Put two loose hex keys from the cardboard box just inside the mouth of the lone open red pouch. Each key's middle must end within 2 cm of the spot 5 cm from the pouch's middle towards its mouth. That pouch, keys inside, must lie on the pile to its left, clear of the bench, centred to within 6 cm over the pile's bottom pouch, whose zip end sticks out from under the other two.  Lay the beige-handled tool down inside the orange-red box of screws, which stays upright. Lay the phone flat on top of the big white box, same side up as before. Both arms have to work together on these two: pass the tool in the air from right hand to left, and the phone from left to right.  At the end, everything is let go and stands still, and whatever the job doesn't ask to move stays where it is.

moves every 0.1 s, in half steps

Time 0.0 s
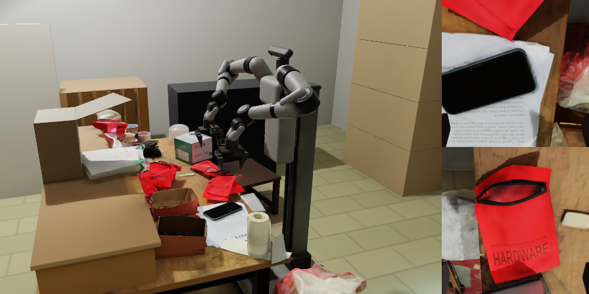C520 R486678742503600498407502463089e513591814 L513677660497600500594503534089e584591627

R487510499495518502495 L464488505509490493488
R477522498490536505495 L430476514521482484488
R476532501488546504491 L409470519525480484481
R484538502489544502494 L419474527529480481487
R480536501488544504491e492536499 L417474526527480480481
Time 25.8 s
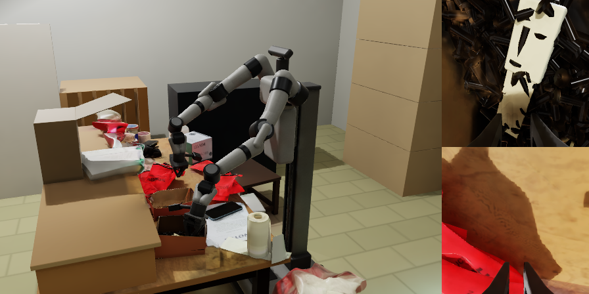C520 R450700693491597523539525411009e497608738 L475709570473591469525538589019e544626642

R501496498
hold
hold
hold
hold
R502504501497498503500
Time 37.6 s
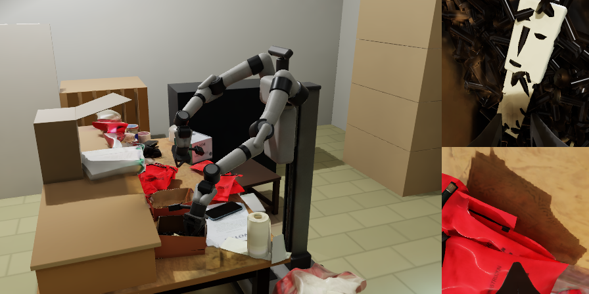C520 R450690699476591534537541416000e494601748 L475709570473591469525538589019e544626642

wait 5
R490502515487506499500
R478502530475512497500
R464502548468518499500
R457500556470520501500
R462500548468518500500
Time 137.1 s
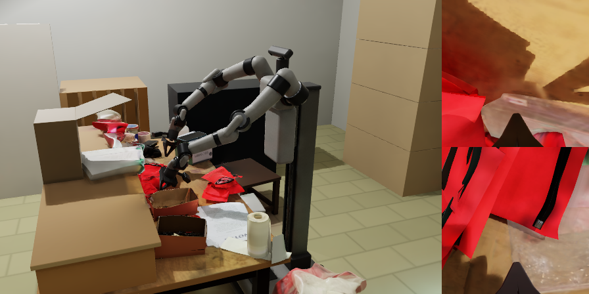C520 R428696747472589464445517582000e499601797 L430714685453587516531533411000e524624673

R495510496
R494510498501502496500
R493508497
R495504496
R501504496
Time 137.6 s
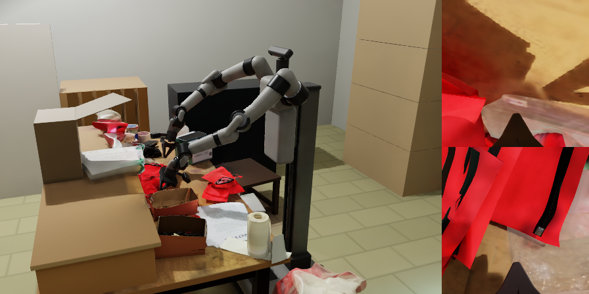C520 R426697746473589464446517583000e498602795 L431714685453587516531533411000e524624673

R502504501
R501504503
R501504503
R501504503
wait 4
R504518491 L500502504
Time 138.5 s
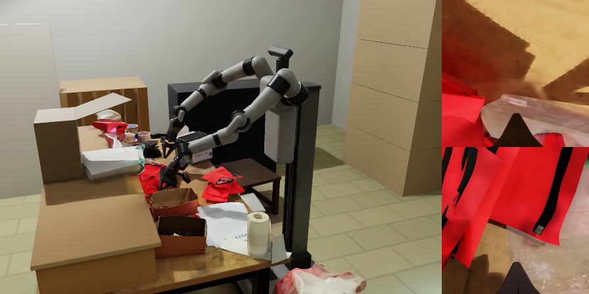C520 R427698747473590465446517583000e498602795 L430714685453587516531533411000e524625673

R507536481 L499506508
R509544476 L499510508
R507538477 L499510513
R499522487 L500508511
R495516492 L498506510
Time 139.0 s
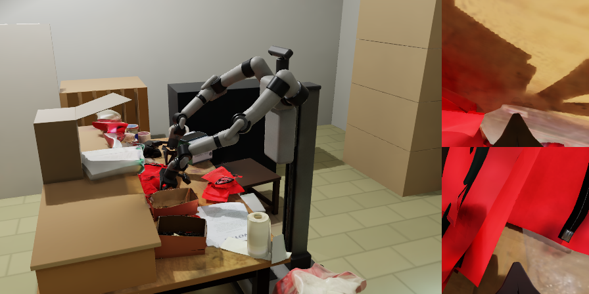C520 R429707742475590464446518582000e497608791 L430716686453587516531533411000e525628674

R493514495 L498506510
R496514494 L499506513
R495510496 L500504511
R494508498 L500500506
R492506499 L499500504
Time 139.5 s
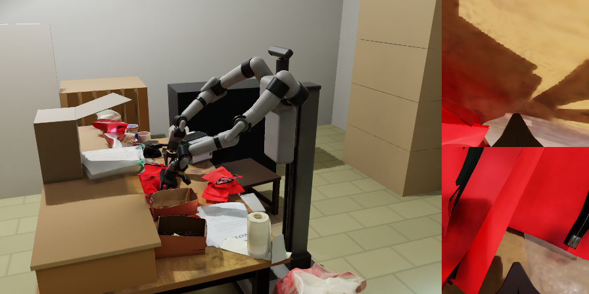C520 R429710741475590464446518582000e497611790 L430717687453587516531533411000e525629675

R494508498
R495508496 L500498504
R495508496 L500498504
R495504496 L500500496e505504493
R494500498 L497498492
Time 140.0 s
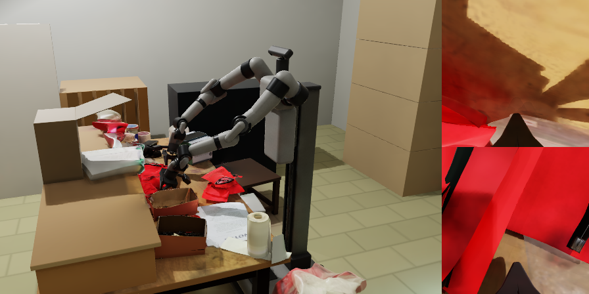C520 R430712741475590465446517583000e497612789 L430717687453587516531533411000e525630675

R494498498
R494498500 L506504502
R494498500 L504504506
R494498500
L500500496
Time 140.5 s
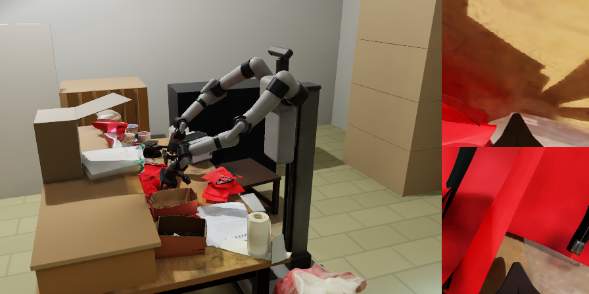C520 R429712740474590464446517583000e497612788 L430717688453587516530533411000e525630674

hold
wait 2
R500500496
R501500492
R501500492
R501500492
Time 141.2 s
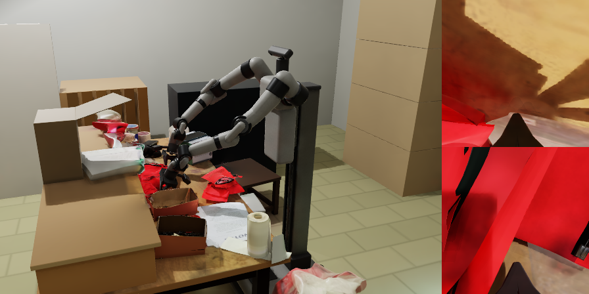C520 R429712739473590464446517583000e497612788 L430717687453587516531533411000e525630674

R501500492
R502500494
R502500494
R503500493
R503500493
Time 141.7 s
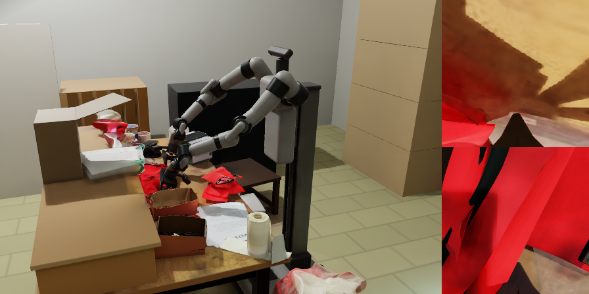C520 R429712738473590465446516583000e496613787 L430717687453587516531533411000e525630674

R504500491
R504500489
R504500489
R505500487
R506500485
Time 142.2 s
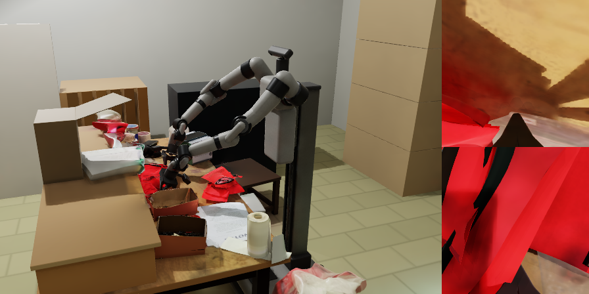C520 R429712737472590465446516583000e496613787 L430717687453587516531533411000e525630674

R505500487
R506500485
R506500485
R507500488
R505500491
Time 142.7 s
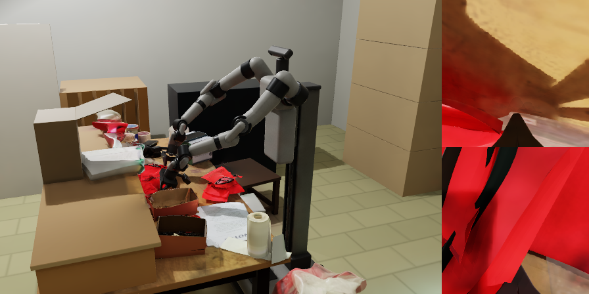C520 R429712735472589465446516583000e496613786 L430717687453587516531533411000e525630674

R505500493
R505500493
R505500493
R504500495
R506500496
R503500497
hold
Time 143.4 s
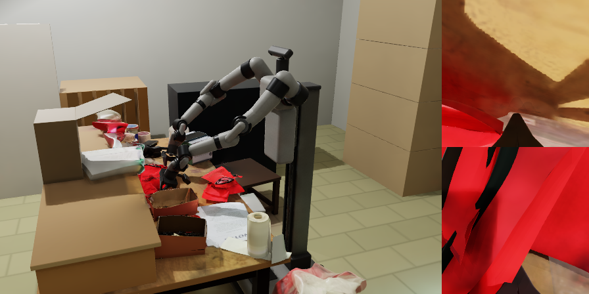C520 R429712734473590465446516583000e496613786 L430717687453587516531533411000e525630674

hold
L499500504
L499500508
L498500510
L498498512
L496498516
L496498516
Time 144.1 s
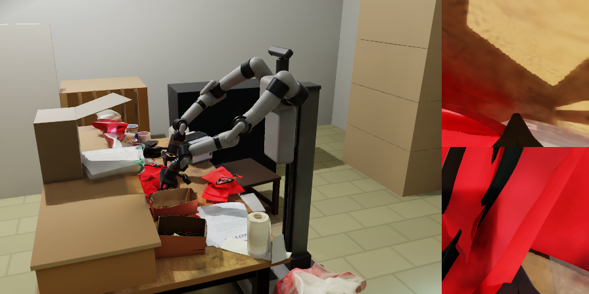C520 R429712734473590465446516583000e496613786 L430717688454587516531532411000e525630675

L496498516
L497498518
L497498520
L496498522
L500500500500500500500
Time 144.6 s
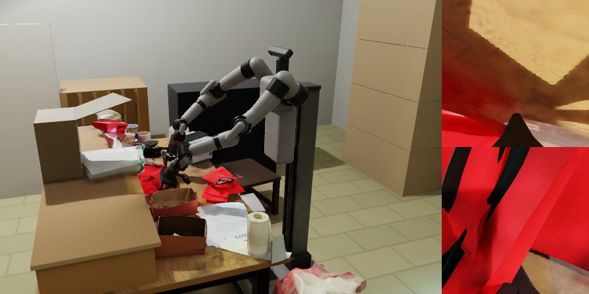C520 R429712734473590465446517583000e496613786 L430717688454588514531531410000e525630675

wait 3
L499498504
R501500498 L499494504
L498494506
L498498506
R503500497 L500498506
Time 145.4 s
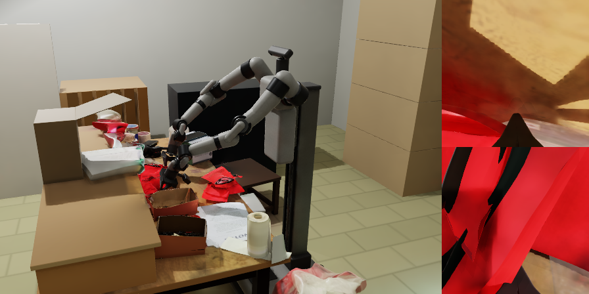C520 R429712735473590465446516583000e496613786 L430717688453587514531531410000e525630674

R506500496 L501496509
R508500495 L503498508
R513500494 L500496504
R515500495 L500496506
R515498495 L501494509
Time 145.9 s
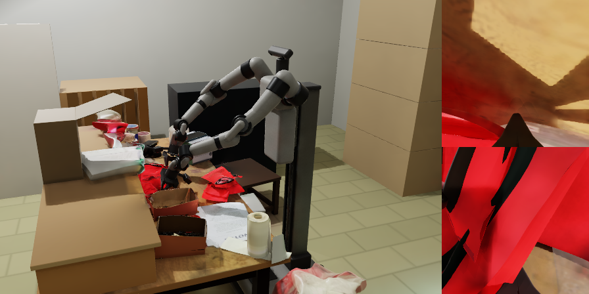C520 R431712735473590466447516583000e496613787 L431717689454587514532531410000e526630673

R515498495 L501494509
R516498493 L502494507e502496494
R516498493 L501494509
R516498493 L501494509
R514500492 L500494511
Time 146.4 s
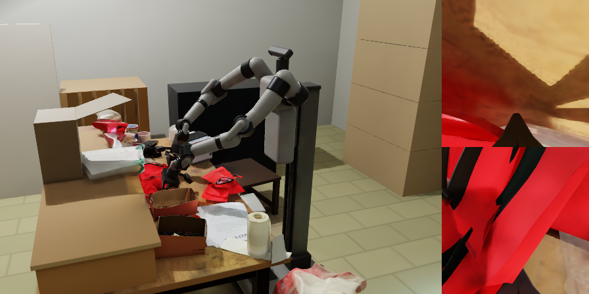C520 R434712735473590466447515583000e497612789 L432717689454588514532531410000e527630670

R514500492e501488498 L500494511
R512500492e500488496 L500494511
R508496490 L499494513
R504494489 L499496513
R510498491 L501496515
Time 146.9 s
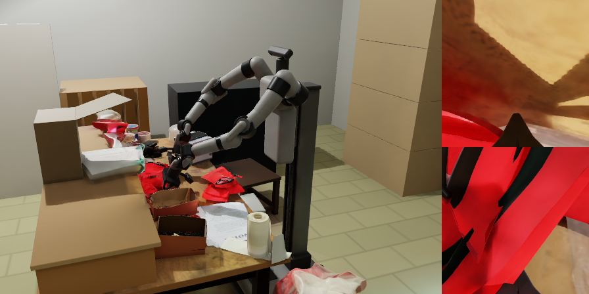C520 R437713735473590466447516583000e497611789 L433717689454588513532530410000e529630669

R510498491 L501496515
R507498492 L499496515
R504498489 L496496516
R504498489 L496496516
R504498489 L496494516
